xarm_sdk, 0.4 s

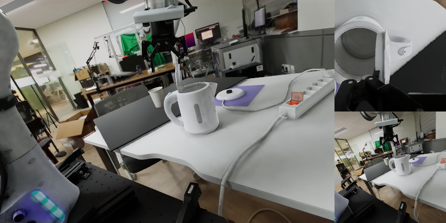R 455 -58 238, -8 16 -98, -45 87 18, 89. Camera 1 -415 307, 70 63 -34, 56 -78 -29
arm.set_servo_cartesian([455.0, -57.7, 237.7, 169.5, 0.0, -152.5])
arm.set_gripper_position(850)

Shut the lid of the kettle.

arm.set_servo_cartesian([462.4, -77.9, 239.3, 172.3, -0.1, -152.7])
arm.set_gripper_position(848)
